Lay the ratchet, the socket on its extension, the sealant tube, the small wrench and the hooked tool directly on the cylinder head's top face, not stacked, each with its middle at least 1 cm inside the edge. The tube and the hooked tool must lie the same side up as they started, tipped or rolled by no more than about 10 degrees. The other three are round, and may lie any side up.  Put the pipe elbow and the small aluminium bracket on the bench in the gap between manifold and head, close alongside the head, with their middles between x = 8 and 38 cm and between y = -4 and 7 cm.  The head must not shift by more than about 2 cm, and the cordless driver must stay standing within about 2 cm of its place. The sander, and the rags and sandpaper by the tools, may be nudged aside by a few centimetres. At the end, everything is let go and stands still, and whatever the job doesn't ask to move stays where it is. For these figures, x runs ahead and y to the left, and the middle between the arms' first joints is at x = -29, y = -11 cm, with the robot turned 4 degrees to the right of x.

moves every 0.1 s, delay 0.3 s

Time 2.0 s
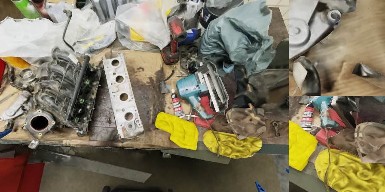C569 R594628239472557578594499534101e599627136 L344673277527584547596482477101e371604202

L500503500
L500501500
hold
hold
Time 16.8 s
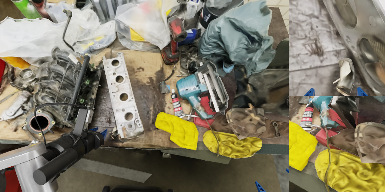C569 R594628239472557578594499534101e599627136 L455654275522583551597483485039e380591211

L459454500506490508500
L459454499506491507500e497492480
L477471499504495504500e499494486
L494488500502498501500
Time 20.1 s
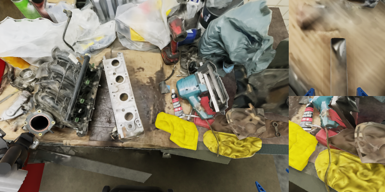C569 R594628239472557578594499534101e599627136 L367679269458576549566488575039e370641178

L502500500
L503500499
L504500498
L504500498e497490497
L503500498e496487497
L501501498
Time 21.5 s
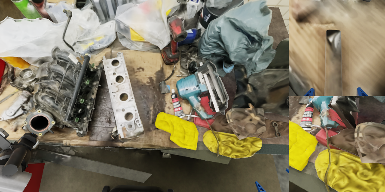C569 R594628239472557578594499534101e599627136 L369681269457576550565488575039e369637178

L498503501
L498502501
L498502501
L498504501
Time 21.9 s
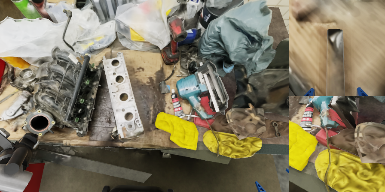C569 R594628239472557578594499534101e599627136 L369682269457576549565488575039e368637178

L498505502
L498504502
L499502501
L499502501
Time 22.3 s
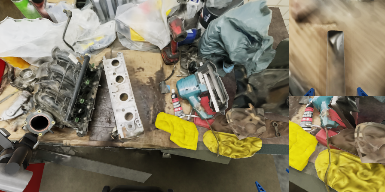C569 R594628239472557578594499534101e599627136 L368684270457576549565488575039e369637178

L499504501
L498504502
L498504502
L498504502
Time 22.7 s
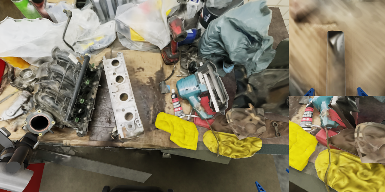C569 R594628239472557578594499534101e599627136 L368685270457576549565488575039e369637178

L499503501
hold
hold
hold
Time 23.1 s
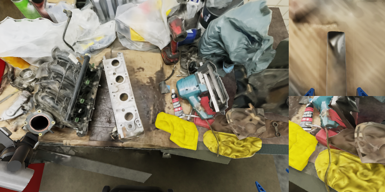C569 R594628239472557578594499534101e599627136 L367686271457576549565488575039e369638178

hold
L500500500500500500461
L500500500500500500461
L500500500500500500476
L500500500500500500481
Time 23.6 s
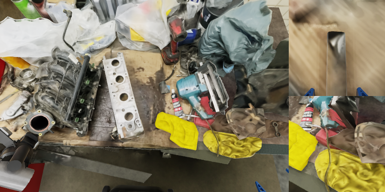C569 R594628239472557578594499534101e599627136 L367686271457576549565488575025e369638178

L500500500500500500481
L500500500500500500481
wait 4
L502494497
L505488495
L504480494500502500490
L502476493500505501490
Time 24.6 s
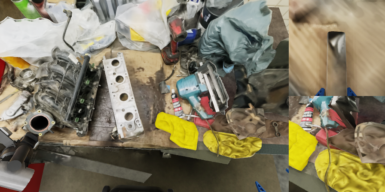C569 R594628239472557578594499534101e599627136 L367685271457576549565488575020e369637178

L496467492500510502490
L492460491499515502490
L491456491499516502490
L492456491499515502490
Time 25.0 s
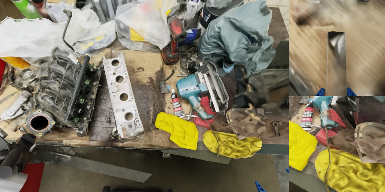C569 R594628239472557578594499534101e599627136 L369678268460576551570489571020e368635176

L502457494500514502490
L511459496500513501490
L525460500499513502490
L533460503500513502490e495468511
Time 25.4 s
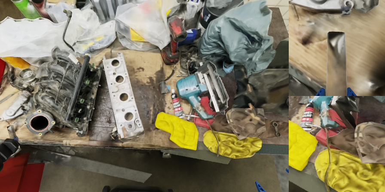C569 R594628239472557578594499534101e599627136 L367661265471577557585493552020e368632170

L538461504500514502490e496465512
L538463502499513503490
L538463502499513503490
L539462503499513502490
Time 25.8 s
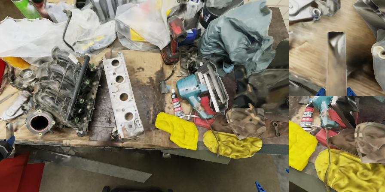C569 R594628239472557578594499534101e599627136 L380644264483577561595495532020e367622174

L522476502500508502490
L506491501
hold
hold
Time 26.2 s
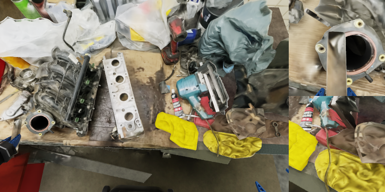C569 R594628239472557578594499534101e599627136 L394631265491578562599498517020e367612180

hold
L502498503e501496502
L507494511502499502490e502485505
L516490522504499504490e505472511
L527491530505502507490e509462518
L541496536505505507490e515456525
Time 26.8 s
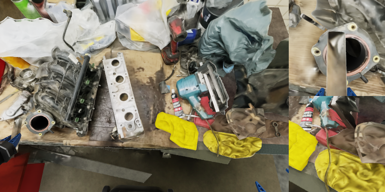C569 R594628239472557578594499534101e599627136 L395630267490577563598498517020e368607182

L554506537503507506490e521454533
L567518535501510504490e526458541
L576531528499514502490e531465544
L579541517496515500490e533473544
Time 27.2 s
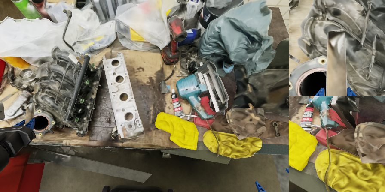C569 R594628239472557578594499534101e599627136 L411627281488570570599505513020e373593191

L575547505494514498490e533481543
L567547496493513497490e530490538
L551540491493511498490e523496530
L531525492495507499490e515499518
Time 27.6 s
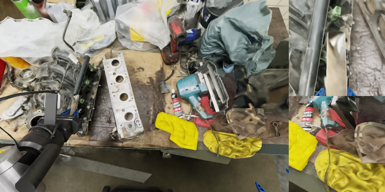C569 R594628239472557578594499534101e599627136 L443641289502572569600503493020e385581207

L512511496498503499490e506500507
L503503499
hold
hold
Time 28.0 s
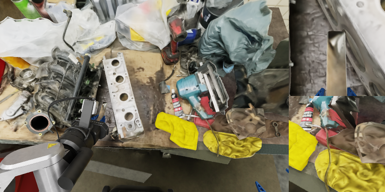C569 R594628239472557578594499534101e599627136 L458652287512576564598500482020e392579216

hold
L499504502e501501503
L497515506500499501490e503505509
L495531511500498502490e505512518
L495544512e506519524
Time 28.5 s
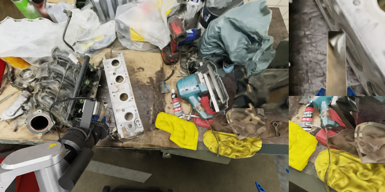C569 R594628239472557578594499534101e599627136 L458652287512576564598500482020e393580218

L497551509e505524526
L500554504e505528525
L503552499e504529523
L505542496498501499490e503525517
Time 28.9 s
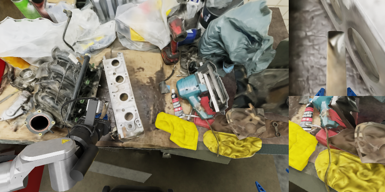C569 R594628239472557578594499534101e599627136 L456666292510575565599501484020e394586224

L504528496e501516509
L501512498e500507503
L500504499
hold
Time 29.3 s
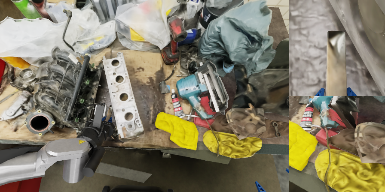C569 R594628239472557578594499534101e599627136 L457683292511576564599500483020e395594231

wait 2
L500502500
L500504500
L500505500
L500504500
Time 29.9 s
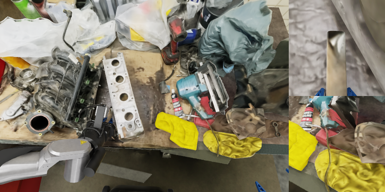C569 R594628239472557578594499534101e599627136 L457684292511576564599500483020e395596232

L500505500
L500505499
L499506499
L500505499
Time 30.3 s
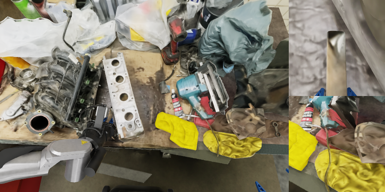C569 R594628239472557578594499534101e599627136 L458685292511576564599500483020e396596232

L500503499
L500500500
hold
hold
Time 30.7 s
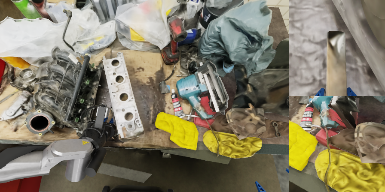C569 R594628239472557578594499534101e599627136 L458686292511576564599500483020e396597233

hold
hold
L500500500501500500514
L500500500501500500511
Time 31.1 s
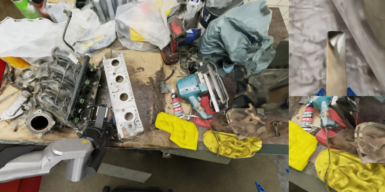C569 R594628239472557578594499534101e599627136 L458686292511576564599500483020e396597233

L500501499500500500509
hold
hold
hold
hold
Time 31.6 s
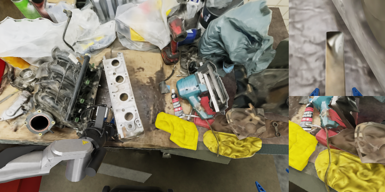C569 R594628239472557578594499534101e599627136 L458686292511576564599500483030e396596232

hold
L500489498
L500477496
L498462492
L495455485
L494451481
L494450480
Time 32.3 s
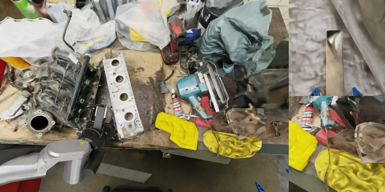C569 R594628239472557578594499534101e599627136 L457679289510577563599500483030e394593229

L490452481
L485453482
L478455483
L474457484
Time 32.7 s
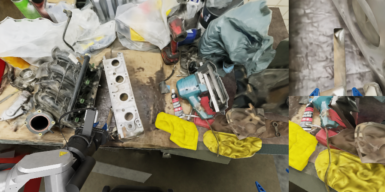C569 R594628239472557578594499534101e599627136 L454663281510577563599501483030e388586218

L472458484
L472458484
L472457485
L471457484
